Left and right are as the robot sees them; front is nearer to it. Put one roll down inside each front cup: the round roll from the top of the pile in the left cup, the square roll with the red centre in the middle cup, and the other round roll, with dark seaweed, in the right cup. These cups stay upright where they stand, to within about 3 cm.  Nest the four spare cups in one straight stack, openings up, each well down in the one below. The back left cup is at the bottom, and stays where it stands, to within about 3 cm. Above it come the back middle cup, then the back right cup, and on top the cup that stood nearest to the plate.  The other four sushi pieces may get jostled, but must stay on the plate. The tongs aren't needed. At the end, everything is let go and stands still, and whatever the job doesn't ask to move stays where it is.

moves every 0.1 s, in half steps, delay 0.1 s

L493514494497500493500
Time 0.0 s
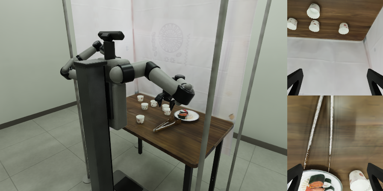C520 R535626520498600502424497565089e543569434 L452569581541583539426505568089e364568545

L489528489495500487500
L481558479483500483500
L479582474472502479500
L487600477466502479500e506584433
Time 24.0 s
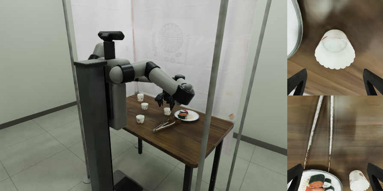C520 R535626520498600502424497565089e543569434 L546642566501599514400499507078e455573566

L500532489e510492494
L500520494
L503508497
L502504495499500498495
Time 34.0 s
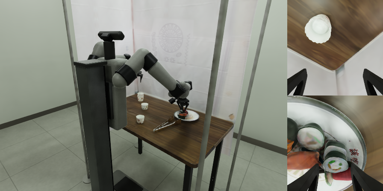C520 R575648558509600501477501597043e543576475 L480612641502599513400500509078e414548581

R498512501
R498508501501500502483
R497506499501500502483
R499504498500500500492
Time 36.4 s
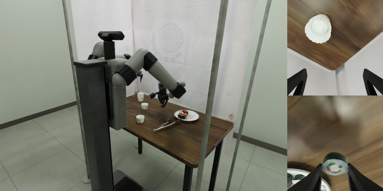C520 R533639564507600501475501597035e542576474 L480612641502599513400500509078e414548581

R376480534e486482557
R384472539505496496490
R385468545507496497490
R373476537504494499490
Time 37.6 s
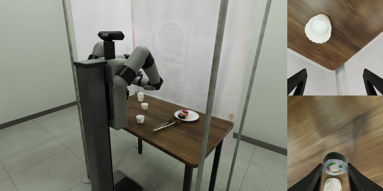C520 R456636579509600500469503595035e513576513 L480612641502599513400500509078e414548581

R367484539505496502490
R370500530
R377506525e387470536
R406500522501498504490e411466524
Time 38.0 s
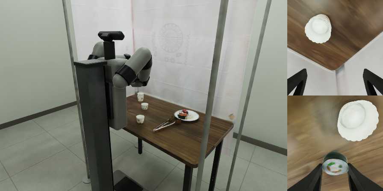C520 R432637585510599501467502594035e493574523 L480612641502599513400500509078e414548581

R430490519
R464492512
R482504492496502506490
R503504497
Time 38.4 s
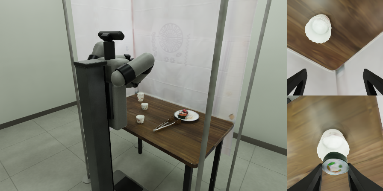C520 R420636588508600504466499594035e480576524 L480612641502599513400500509078e414548581

hold
R504502500
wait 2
R502522499
R501544497
R501548497
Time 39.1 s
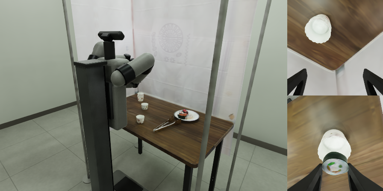C520 R421638588508600503466500594035e480577523 L480612641502599513400500509078e414548581

R496538501e484530487
R500530506e484526487
R498530501
R501522504
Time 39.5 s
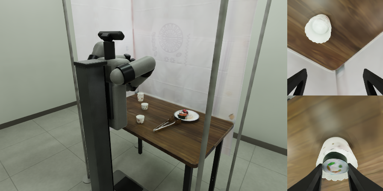C520 R421646587508600502466501594035e478581521 L480612641502599513400500509078e414548581

R501514504
R500504506502500499514
R500502506502500499505
hold
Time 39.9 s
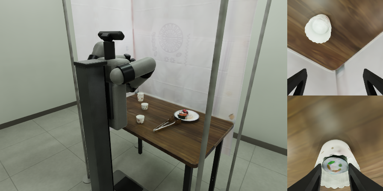C520 R421649587508600503466500594039e477582520 L480612641502599513400500509078e414548581

hold
hold
hold
hold
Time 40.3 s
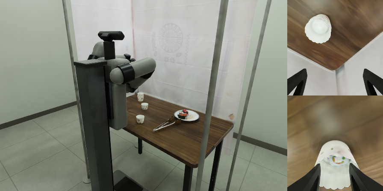C520 R421649588508600502466500594039e477583520 L480612641502599513400500509078e414548581

hold
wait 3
R499470498502500499494
R497444499500500500494
R533440496
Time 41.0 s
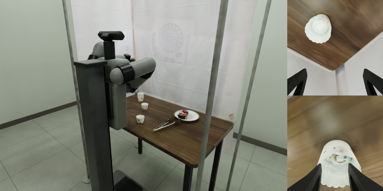C520 R421646587508600502466501594035e479583520 L480612641502599513400500509078e414548581

R570456488
R615490476500504496500e614488490
R638512468497506493500e623482480
R647508475500506494500
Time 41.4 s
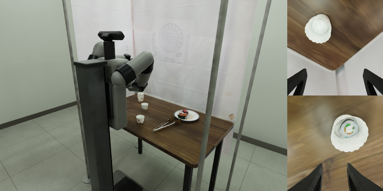C520 R434637584507600502466500594033e494581519 L480612641502599513400500509078e414548581

R638498478
R635502471499504498500e607466456
R635502471e602452454
R639494478501504497500
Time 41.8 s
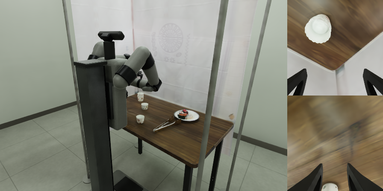C520 R460638579507600502469501595033e516578511 L480612641502599513400500509078e414548581

R636492479501506497500
R633498472e575448439
R630498470498504501500e568440439
R634490475
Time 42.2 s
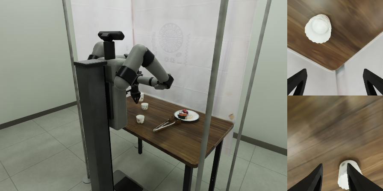C520 R486638574508600501471501596033e532570499 L480612641502599513400500509078e414548581

R633488478502506499500
R628492471
R628492471500504500500
R629490473500506500500
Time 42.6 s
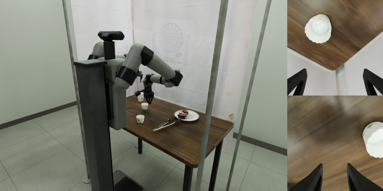C520 R512636569508600501473501596033e541562487 L480612641502599513400500509078e414548581

R630492475502506499500
R631494472502506499500
R628494471
R627498474500506500519
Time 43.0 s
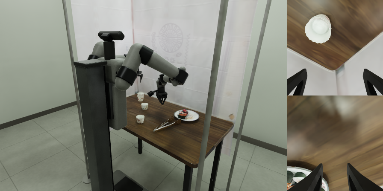C520 R537636564508600501475501597033e546557477 L480612641502599513400500509078e414548581

R628502476500506500519
R617510476500506500511
R605514478
R575516483
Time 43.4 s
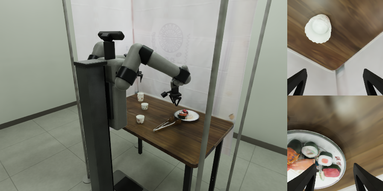C520 R563636559509600501479501598051e547555475 L480612641502599513400500509078e414548581

R552516490501502502500
R513508506
R496500512
R493498509
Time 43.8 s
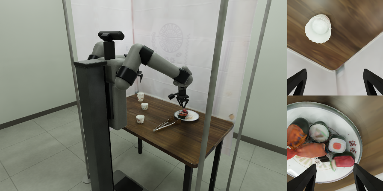C520 R573638556509600500481502598051e547556475 L480612641502599513400500509078e414548581

R494498507
R494498507
R494500507
R495500504
R497500503
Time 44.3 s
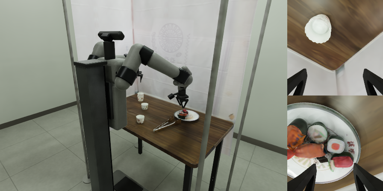C520 R573638557509600500480501598051e547557476 L480612641502599513400500509078e414548581

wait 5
R500522500500500500492
R500546500500500500492
R499554496500500500495
R500548494
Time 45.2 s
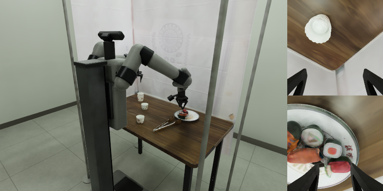C520 R572643558509600501480500598043e546559477 L480612641502599513400500509078e414548581

R504532499
R504528500
R503524501
R504524499
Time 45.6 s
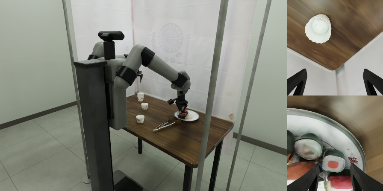C520 R572650558509600502480500598043e545563479 L480612641502599513400500509078e414548581

R503518497
R503512497
R504506499500502500484
R504502499500502500484
